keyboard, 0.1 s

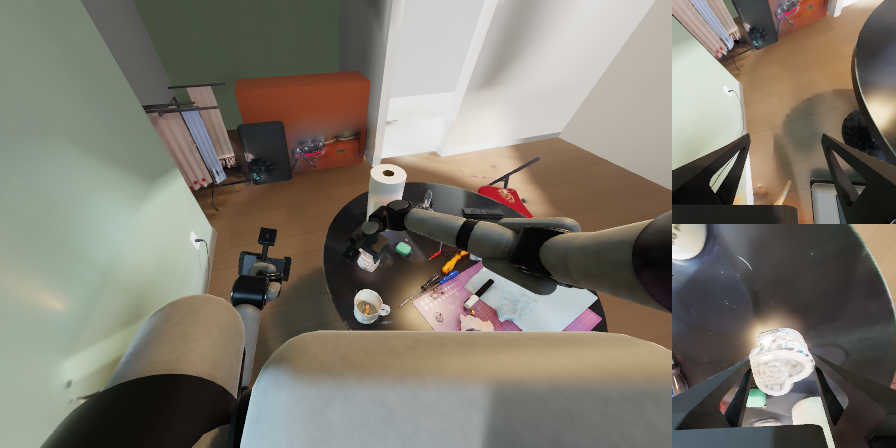R 101 611 452, 0 100 0, -75 1 67, 69. L -206 563 396, -14 64 76, 98 21 -1, 89. Base. Camera 668, 0 72 70, 100 1 0

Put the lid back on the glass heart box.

R> f3 s1 x6 L> x1
